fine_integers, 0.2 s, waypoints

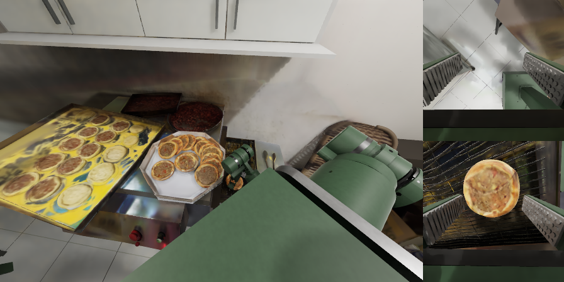R 366 -395 45, 17 -12 -98, -43 88 -18, 83. L 446 430 268, 30 -2 -95, -1 -100 2, 85. Base. Head -36 45. Camera 99 -35 792, 57 -42 -71, -59 -81 0
36594,-39484,4498,-6818,29130,-2373,8331,44574,43024,26822,30843,-33,4773,8520,0,0,0,-6263,7836

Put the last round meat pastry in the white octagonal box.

36537,-39427,2598,-6856,29278,-2375,8508,44578,43013,26822,30830,-19,4772,8520,-4,1,7,-6259,7838
